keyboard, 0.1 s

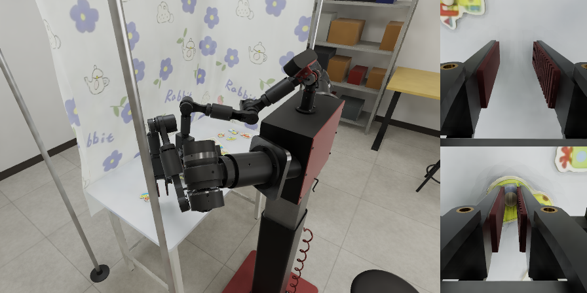R -192 893 1057, -11 99 -10, -80 -2 61, 11. L -265 869 892, 0 100 1, 97 0 24, 31. Camera 931, 0 56 83, 100 0 0

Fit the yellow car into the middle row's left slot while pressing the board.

R> a1 r2 x11
